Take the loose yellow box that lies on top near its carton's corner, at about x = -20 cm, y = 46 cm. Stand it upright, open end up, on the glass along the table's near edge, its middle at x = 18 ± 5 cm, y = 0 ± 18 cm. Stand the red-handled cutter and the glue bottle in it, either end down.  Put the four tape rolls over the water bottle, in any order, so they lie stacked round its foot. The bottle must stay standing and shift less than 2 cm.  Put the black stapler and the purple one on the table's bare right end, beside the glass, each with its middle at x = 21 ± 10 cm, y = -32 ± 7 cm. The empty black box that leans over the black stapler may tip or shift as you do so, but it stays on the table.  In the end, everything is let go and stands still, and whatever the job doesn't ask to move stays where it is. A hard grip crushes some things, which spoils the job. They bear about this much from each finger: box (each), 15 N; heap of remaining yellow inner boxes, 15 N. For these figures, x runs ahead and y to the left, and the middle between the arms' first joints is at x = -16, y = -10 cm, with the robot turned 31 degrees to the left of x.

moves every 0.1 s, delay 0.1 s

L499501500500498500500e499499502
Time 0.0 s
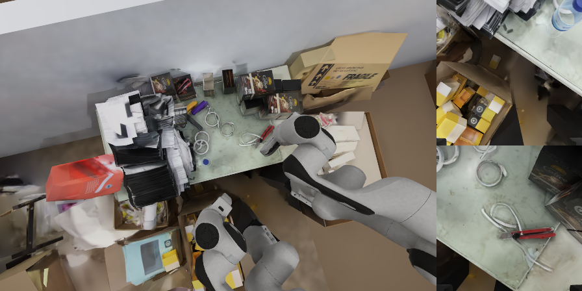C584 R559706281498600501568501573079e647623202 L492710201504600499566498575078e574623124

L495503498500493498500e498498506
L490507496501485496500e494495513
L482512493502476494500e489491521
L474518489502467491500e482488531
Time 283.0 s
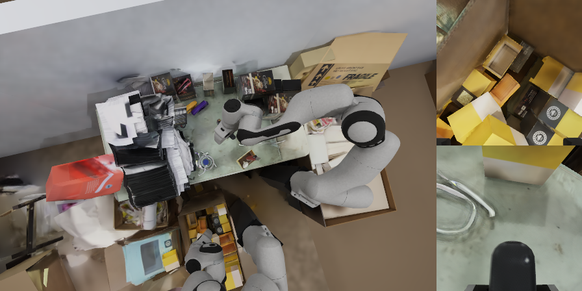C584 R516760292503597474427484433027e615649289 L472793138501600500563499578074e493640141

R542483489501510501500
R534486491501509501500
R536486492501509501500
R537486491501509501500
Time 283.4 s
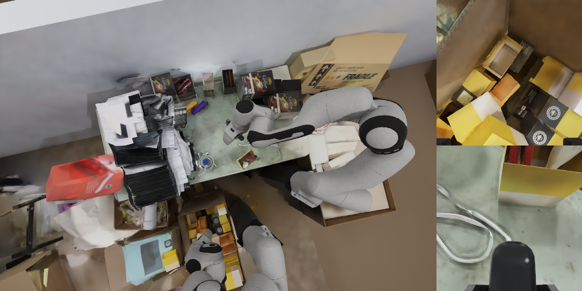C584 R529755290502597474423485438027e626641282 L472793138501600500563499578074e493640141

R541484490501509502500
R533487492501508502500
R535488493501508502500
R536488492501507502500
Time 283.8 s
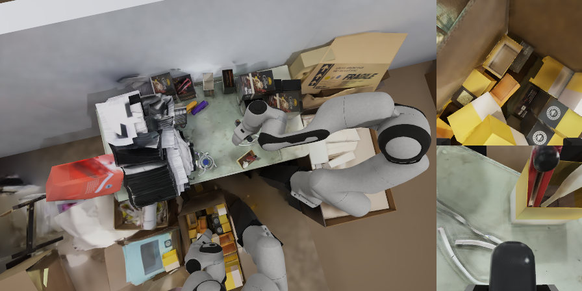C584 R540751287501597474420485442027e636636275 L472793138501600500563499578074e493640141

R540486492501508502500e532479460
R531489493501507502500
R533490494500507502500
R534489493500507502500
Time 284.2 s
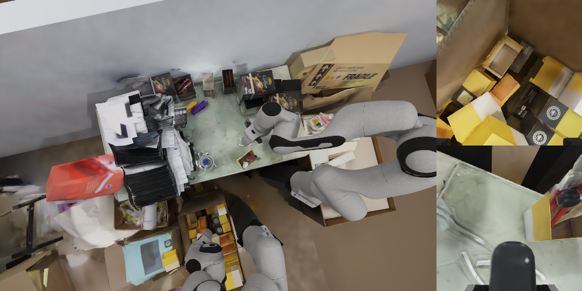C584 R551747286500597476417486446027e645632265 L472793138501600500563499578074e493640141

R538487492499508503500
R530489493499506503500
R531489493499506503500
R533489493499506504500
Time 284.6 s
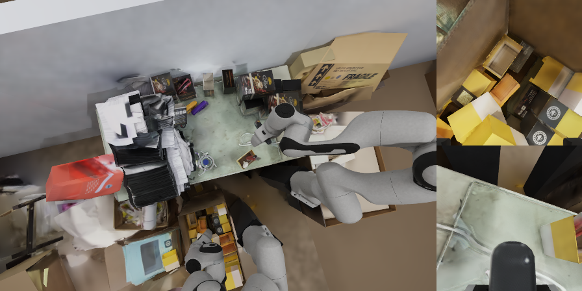C584 R562745284500597477414488450027e653630257 L472793138501600500563499578074e493640141

R538487493499507504500
R528488494499506505500e554523475
R529490494499507506500e555527472
R531492494499507506500
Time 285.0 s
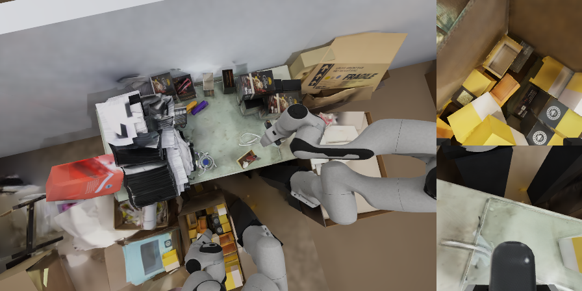C584 R574744283501597477412489454027e664632248 L472793138501600500563499578074e493640141

R536494495499508506500
R527494495500507506500
R528498497500506506500
R530503499500506506500e539531466
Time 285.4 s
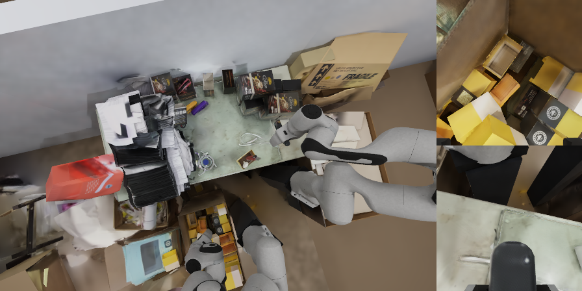C584 R587744282498597476409488460027e675638237 L472793138501600500563499578074e493640141

R535507500500507505500e538533464
R525505500500506505500
R523510501500506506500
R523514503500506506500e527530479
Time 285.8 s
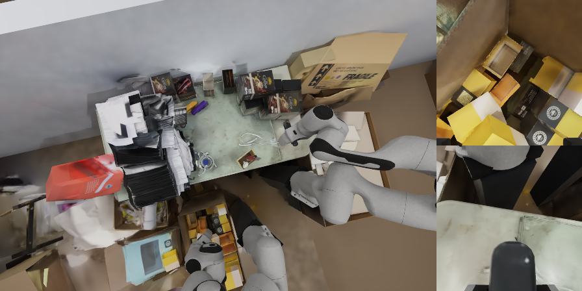C584 R598747283497597476407488465027e682643228 L472793138501600500563499578074e493640141

R528520505500506505500e524528481
R521516504500505506500
R509508502500504506500
R499501501500503506500
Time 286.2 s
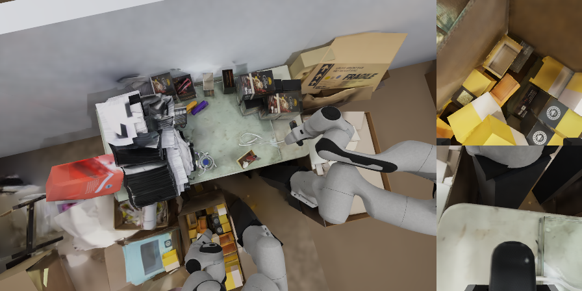C584 R606752284496597476406488469027e685646224 L472793138501600500563499578074e493640141

R494498501500501505500
R493498501500501504500
R493499500500501504500
R493499500500501504500
R494499500500501503500
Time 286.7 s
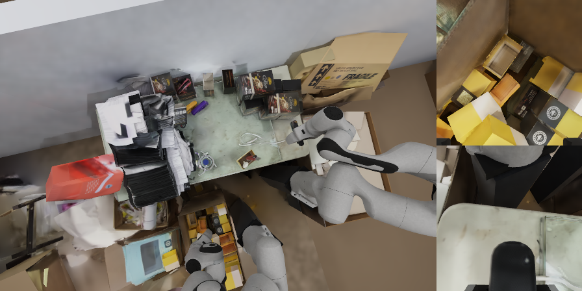C584 R607753284494597476406487470027e687648223 L472793138501600500563499578074e493640141

R495499501
R496499501
R498500501
hold
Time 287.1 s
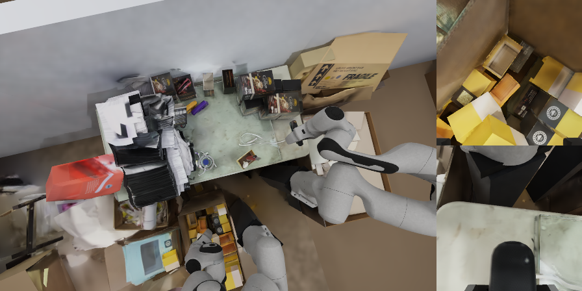C584 R605752284490597476406483470027e688650222 L472793138501600500563499578074e493640141

hold
hold
hold
hold
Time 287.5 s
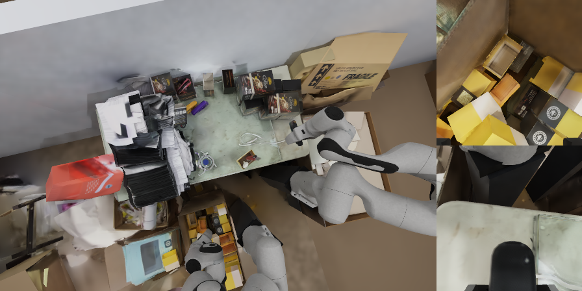C584 R605752284491597476406484470027e688650223 L472793138501600500563499578074e493640141

hold
R510508506500502500519
R510508505500501500519
R509507505500501500514
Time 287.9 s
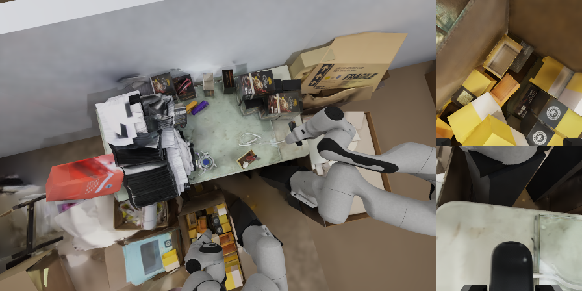C584 R606753284491597476406484471047e688650223 L472793138501600500563499578074e493640141

R505504504
R502502503
R502502503
R502502502
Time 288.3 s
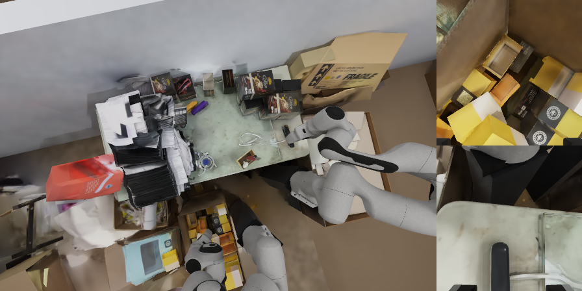C584 R607754285491597476405484472046e689651223 L472793138501600500563499578074e493640141

R502502502
R502502502
R502501501
hold
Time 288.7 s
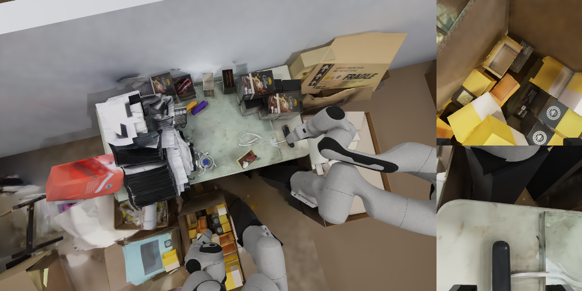C584 R607754285490597477405484472046e688650223 L472793138501600500563499578074e493640141

hold
hold
hold
hold
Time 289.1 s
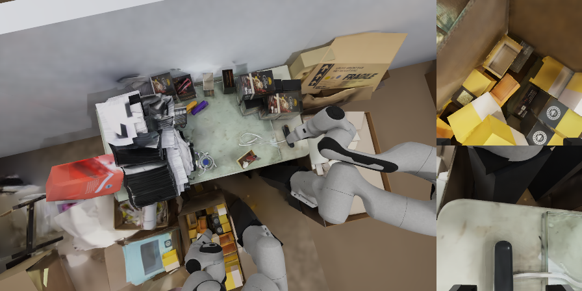C584 R608755285491597477406484471046e688649224 L472793138501600500563499578074e493640141

R495504508500500500512
R492508516500500500512
R490518519501501499507
R490525519503501497500
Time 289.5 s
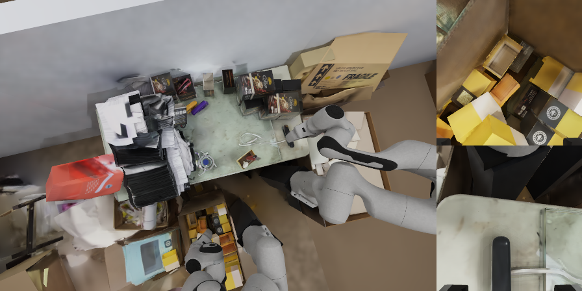C584 R606756288489597477406482471058e687649229 L472793138501600500563499578074e493640141

R492533512505502494500e487495548
R494537505507502492500e485494546
R497537500506502493500
R498534497505502495500
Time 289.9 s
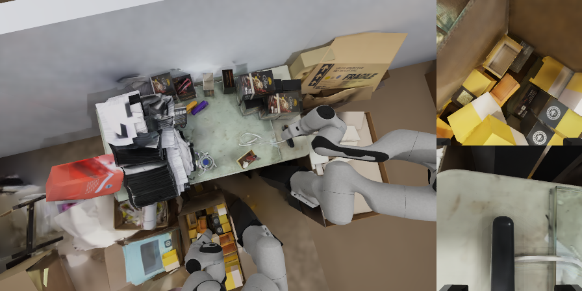C584 R604767291494598483405489469058e684649241 L472793138501600500563499578074e493640141

R500530498503503497500
R500525498502503498500
R500520499501503499500
R499517499
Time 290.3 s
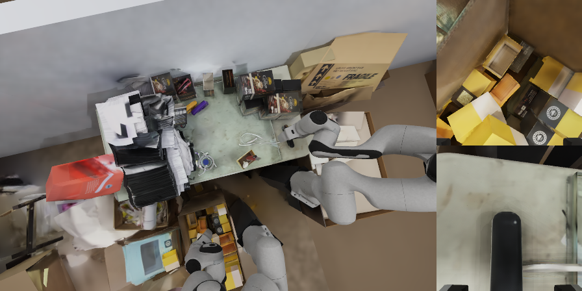C584 R604775290496599485405492469058e682650249 L472793138501600500563499578074e493640141

R498514499
R497512499
R495511498
R494508498
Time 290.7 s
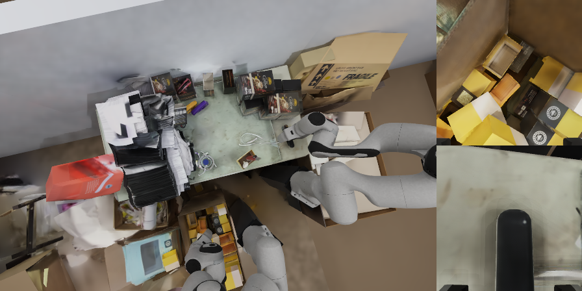C584 R605778290497599485405493469058e682651253 L472793138501600500563499578074e493640141

R494509498
R493509499
R493509499
R492507499500503502500
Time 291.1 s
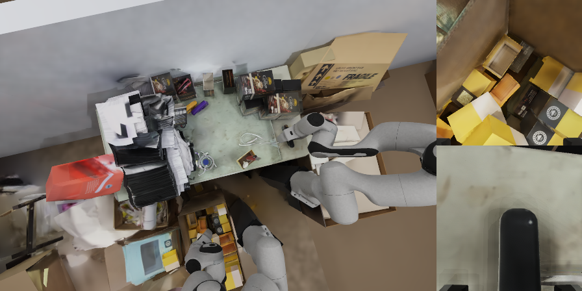C584 R606780290498599486405494469058e682651254 L472793138501600500563499578074e493640141

R491505498499503502500
R491503498499503502500
R492502498499503502500
R492502498499503502500
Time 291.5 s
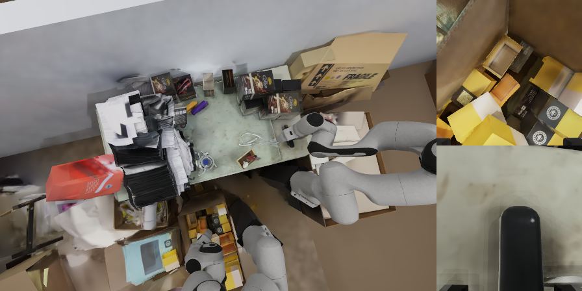C584 R606781290498599486405494469058e682652255 L472793138501600500563499578074e493640141

R492502498499503502500
R493502498
R495502499
R498502499
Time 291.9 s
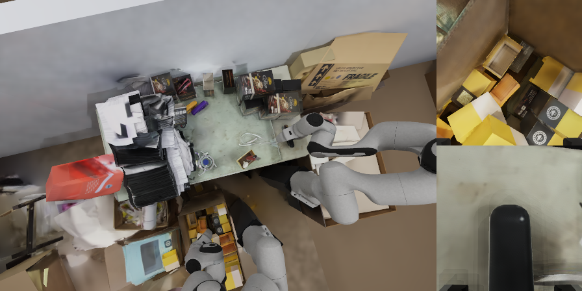C584 R604781290496599485404492472058e683654255 L472793138501600500563499578074e493640141

hold
hold
hold
hold
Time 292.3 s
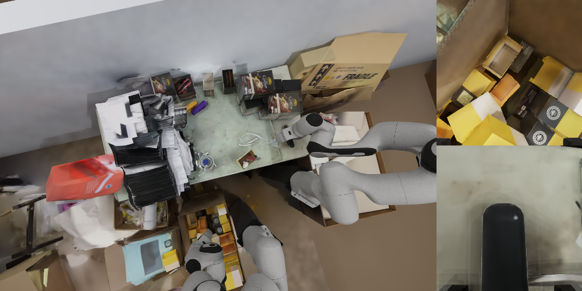C584 R603782290495599485404491472058e684655256 L472793138501600500563499578074e493640141

hold
hold
R501499500501499499495
R501499500501499499495
R501499500500499499490
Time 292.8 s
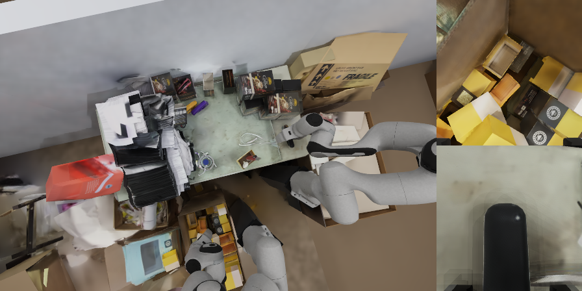C584 R604782290496599485404492472050e684655256 L472793138501600500563499578074e493640141

R501499500500500499490
R500499500500500499490
R500499500500500500490
R500499500500500500490
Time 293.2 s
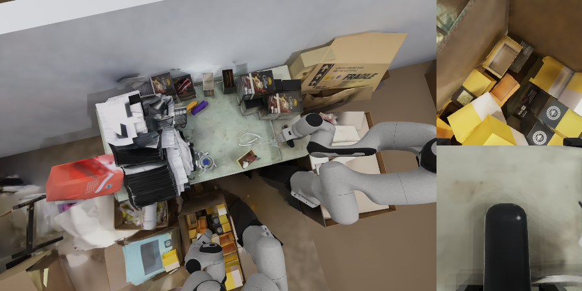C584 R604782290496599485404492472027e684655256 L472793138501600500563499578074e493640141

R501499500500500500490
R501499500500500500495
R501499500500500500495
R501499500500500500495
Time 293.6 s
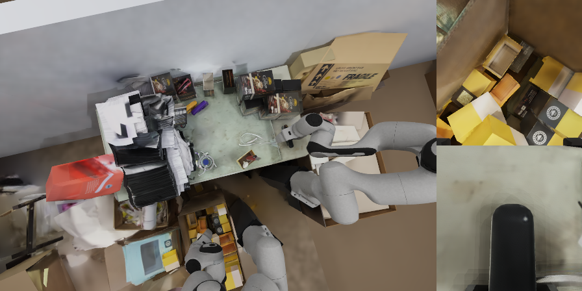C584 R604782290496599485404492471027e684655256 L472793138501600500563499578074e493640141

R501499500500500500505
hold
hold
hold
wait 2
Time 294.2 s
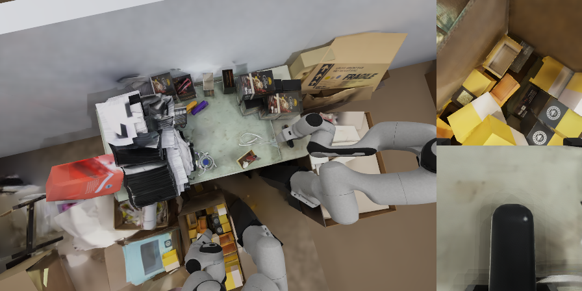C584 R604782290497599485404493471027e683654255 L472793138501600500563499578074e493640141

hold
R502489501
R505479502
R519479505
R531484505
R531492502
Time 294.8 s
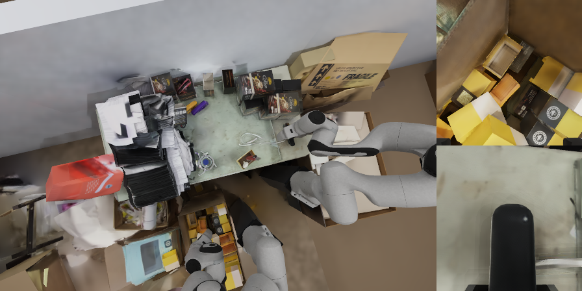C584 R606776293496599486404492472027e683651251 L472793138501600500563499578074e493640141

R530498500e501490477
R525501500
R521501500
R515501500
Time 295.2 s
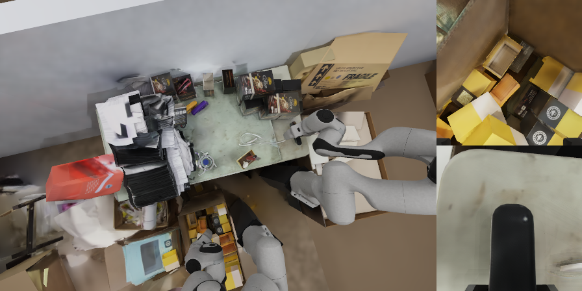C584 R615776294497599486404493472027e683648245 L472793138501600500563499578074e493640141

R511505500
R508508500
R507511500
R507512501
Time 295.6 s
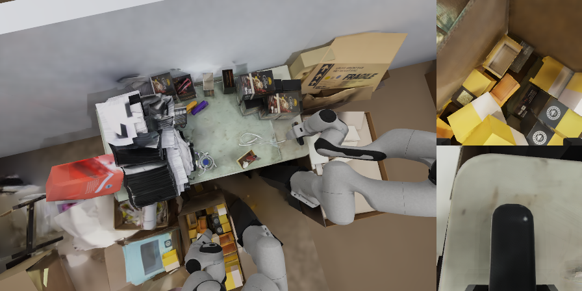C584 R617777293497599484404493473027e683648243 L472793138501600500563499578074e493640141

R505513503
R502514504
R500513504
R499511504
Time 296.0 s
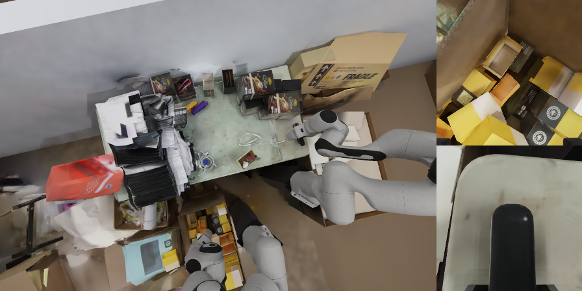C584 R619779292497599484404493473027e684648244 L472793138501600500563499578074e493640141

R498508505
R498507505
R498506505
R498506504
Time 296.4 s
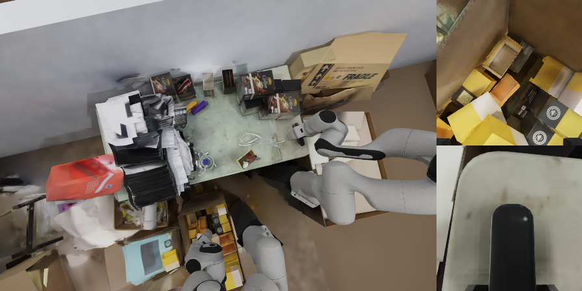C584 R619780293498599484404493472027e684649245 L472793138501600500563499578074e493640141

R497505503
R496504502
R496502502
R498501501
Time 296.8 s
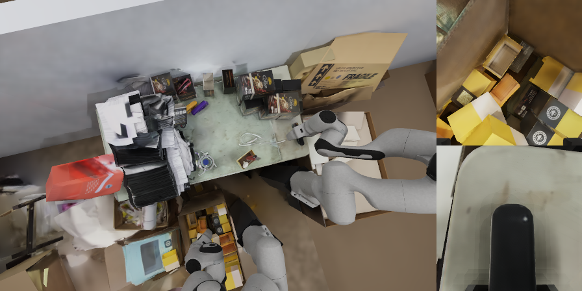C584 R619781293496599485405492471027e685651246 L472793138501600500563499578074e493640141

hold
hold
R502499499
R502499499
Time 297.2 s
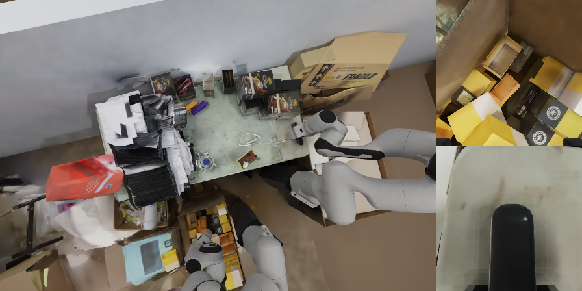C584 R618782294496599485405491472027e686652246 L472793138501600500563499578074e493640141

R502499499
R502499499
R502499499
R502499499
R502499499
R502499499
hold
hold
R501499500500500499517
R501499500500500499517
R501499500500500499513
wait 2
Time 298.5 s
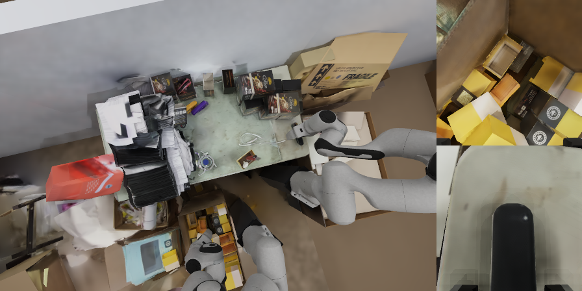C584 R619781294496599485404492471043e685651246 L472793138501600500563499578074e493640141

hold
R499500498
R499500498
R498500498
R499500499
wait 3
Re490490506
Re480481512
Re469473518
Re461467522
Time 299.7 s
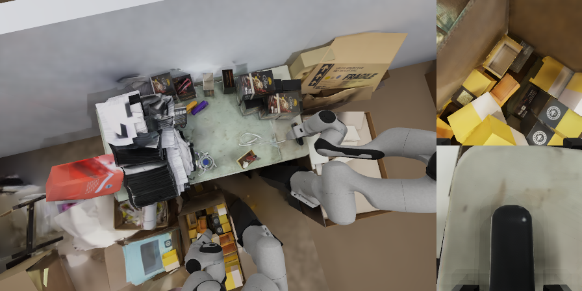C584 R618781293496599485404492473043e682648248 L472793138501600500563499578074e493640141

R502500500e456465522
R504499500e454466520
R504499499e454470518
R503499499e455474516
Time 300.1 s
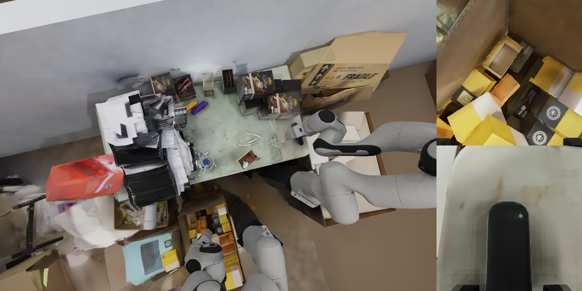C584 R618781294496599485404492472043e672641254 L472793138501600500563499578074e493640141

R501500498e456478515
R499501497e457482515
R498501497e457484515
R498501498e456486514
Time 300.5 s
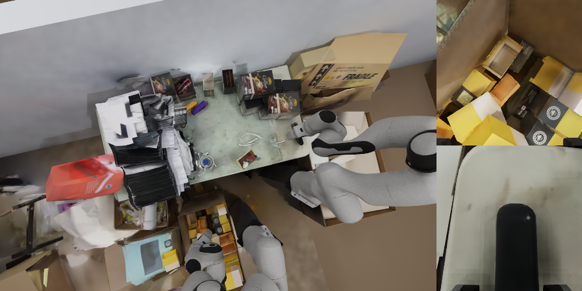C584 R619781294497599485404493472043e658634258 L472793138501600500563499578074e493640141

R498501499e455487512
Re453488510
Re452489508
Re452490506
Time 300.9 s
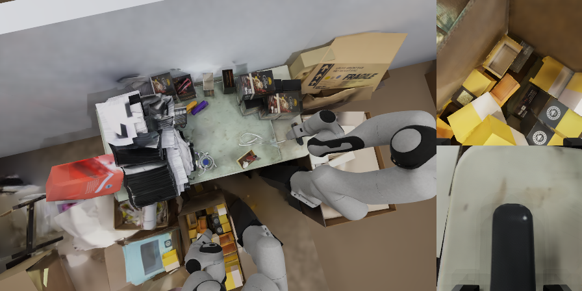C584 R618781294496599485404492472043e646630262 L472793138501600500563499578074e493640141

hold
hold
R502501498
R504502498
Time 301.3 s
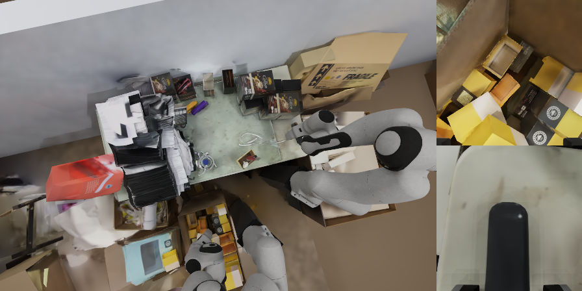C584 R618780294498599485405493471043e635627263 L472793138501600500563499578074e493640141

R503503499
R500503500
R497502501
R496502501
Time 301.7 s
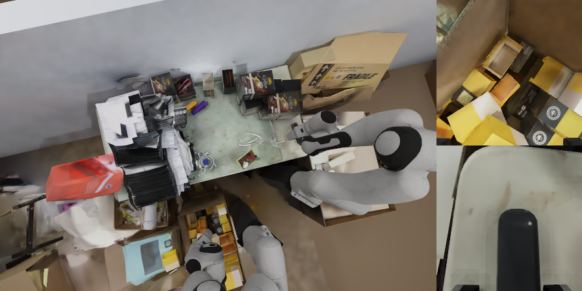C584 R619781293497599485404493472043e635627263 L472793138501600500563499578074e493640141

R497502500
R498502500
R499502501
R499502501
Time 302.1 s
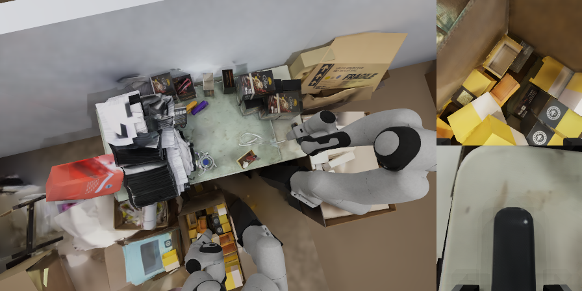C584 R619781293497599485405493471043e635627263 L472793138501600500563499578074e493640141

R499502501
R499502501
R499502501
hold
R500501502
R501500502
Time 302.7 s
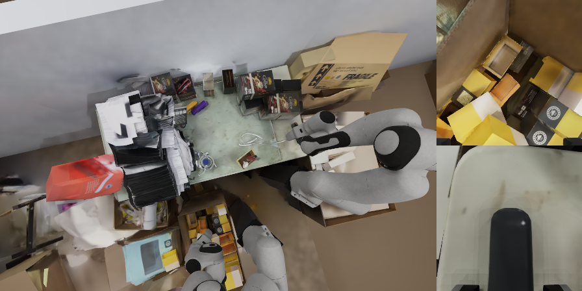C584 R618781293496599485405492471043e635628263 L472793138501600500563499578074e493640141

hold
hold
hold
hold
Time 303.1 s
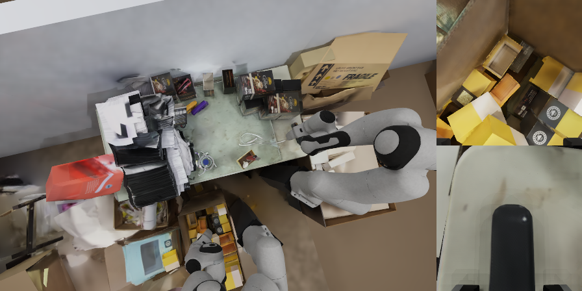C584 R618781294496599485405492471043e635628263 L472793138501600500563499578074e493640141

hold
R500489502
R500479504
R499469505
R500461504501499498500
R490462499502501497523
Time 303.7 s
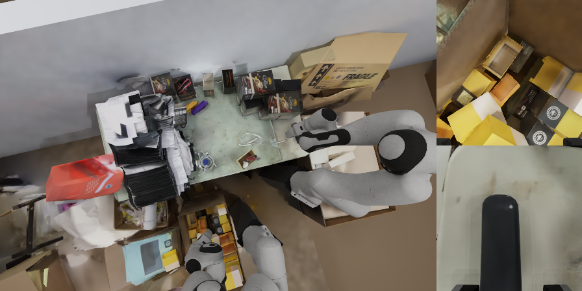C584 R615776297491599485404488475043e634625258 L472793138501600500563499578074e493640141

R480467492503504496523
R472474486503505496512
R468479484503506495500
R467481485503507496500
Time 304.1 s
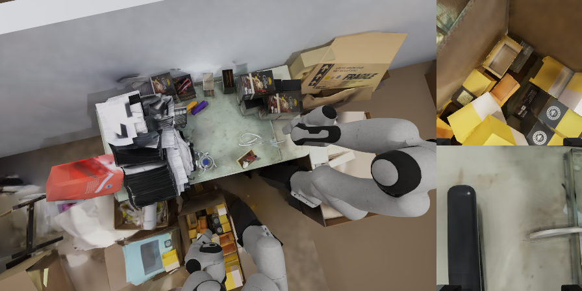C584 R604768298488599490403486483064e623620249 L472793138501600500563499578074e493640141

R480486488503504495500
R478487490503504496500
R475487492503506497500
R467487492503508498500
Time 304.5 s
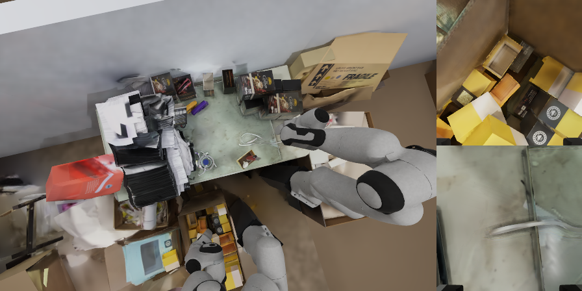C584 R595765296487599494401487490064e613619242 L472793138501600500563499578074e493640141

R474489494503506498500
R470489497503507498500
R467489500503508499500
R461489503504510500500
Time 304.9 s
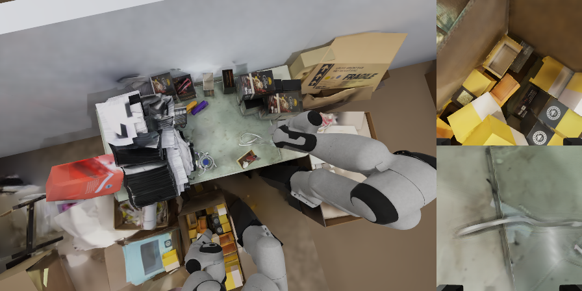C584 R586763296486599497401486495064e609618238 L472793138501600500563499578074e493640141

R470491502503508500500
R468493503504508501500
R465495505504509501500
R459496506504511502500
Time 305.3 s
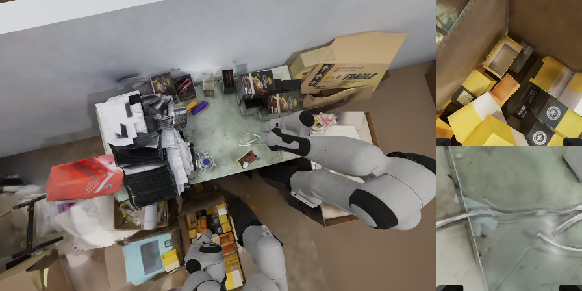C584 R574759298485599502401485505064e608619238 L472793138501600500563499578074e493640141

R466498503502508502500
R464500504501508504500
R462501506502509505500
R456501508502510505500
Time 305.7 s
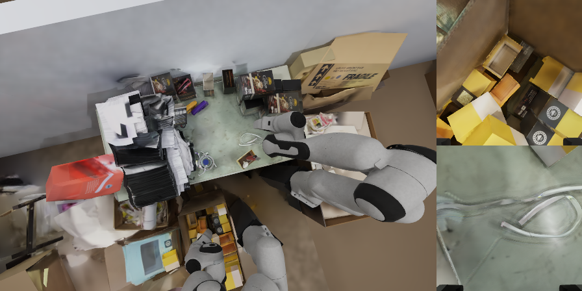C584 R563758301484598507402483513064e610620243 L472793138501600500563499578074e493640141

R465503504501507504500
R463503505501507504500
R461502509502508504500
R456501512502510504500
